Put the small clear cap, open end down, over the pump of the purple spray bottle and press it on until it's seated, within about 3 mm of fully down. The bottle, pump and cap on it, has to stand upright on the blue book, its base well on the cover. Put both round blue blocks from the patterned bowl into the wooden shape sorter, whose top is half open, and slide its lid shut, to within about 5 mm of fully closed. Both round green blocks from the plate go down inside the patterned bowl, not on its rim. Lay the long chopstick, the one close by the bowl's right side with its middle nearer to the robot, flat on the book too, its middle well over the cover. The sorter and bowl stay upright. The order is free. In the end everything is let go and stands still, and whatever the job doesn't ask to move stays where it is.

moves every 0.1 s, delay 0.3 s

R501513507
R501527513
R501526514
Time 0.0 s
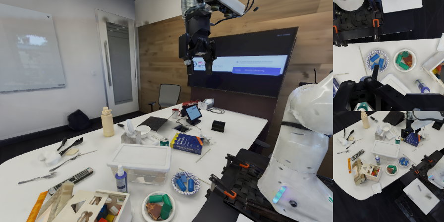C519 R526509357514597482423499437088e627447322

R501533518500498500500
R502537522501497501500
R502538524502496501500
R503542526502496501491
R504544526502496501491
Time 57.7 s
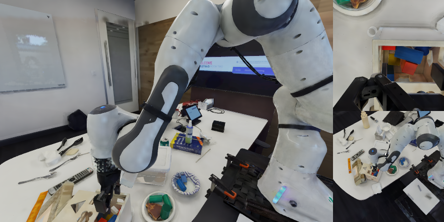C519 R459616338500600502488501401067e544471345

R539496524498489500500
R536496523499489500500
R537496524499489500500
R537496524499488501500
R534496523498489501500
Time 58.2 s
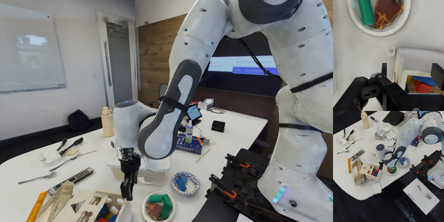C519 R473616349501600501498501400067e550465350

R535496524498489501505
R536496526499488501505
R533496525499489501500
R534496525499489501500
R534496526499489501500
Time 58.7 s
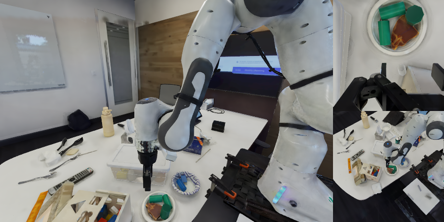C519 R487616359501600501509501400072e557460355

R531497525499489501500
R532497526499489501500
R532498527499488501500
R530498525499489501500
R531500527500489501500
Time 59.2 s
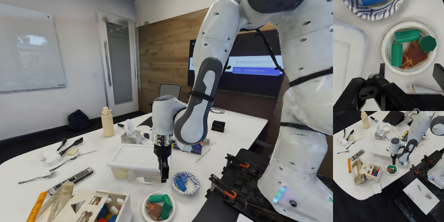C519 R501616369501600501519500402072e563457360

R531502527500488501500
R529503526500489502500
R529509528500489502500
R526514528500489501500
R523516526500490501500
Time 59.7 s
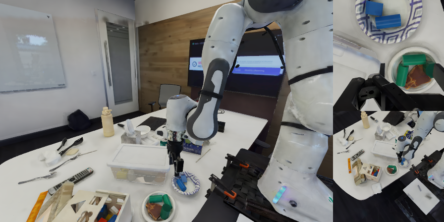C519 R514617378501600500530500405072e568455364

R514515520500492501500
R506520514499494501500
R501522511499495501500
R498524509499496501500
R496524509500496501500
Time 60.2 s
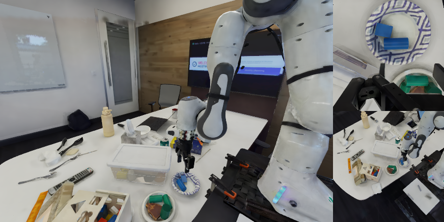C519 R524620385501600501538500407072e569456369

R495522509500496500500
R493520510500496500500
R492519510500497500500
R492518511500497501500
R492518511501497501500
